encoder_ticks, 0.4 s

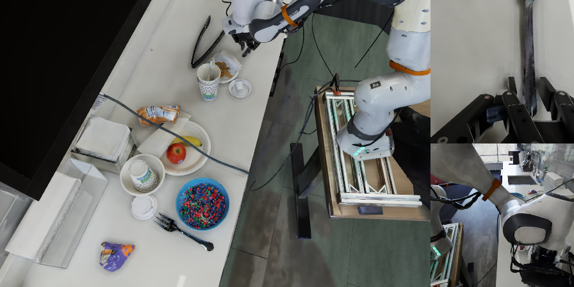R joints 105 -26 -141 -118 -40 134 -71, 439 -393 16, -11 -18 -98, -87 50 1, 32. Camera 530 584 1027, 3 -44 -90, -100 -4 -1
3240,1752,439,705,1598,3571,1237,32

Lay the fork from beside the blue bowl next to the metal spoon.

3238,1759,441,703,1601,3569,1234,32
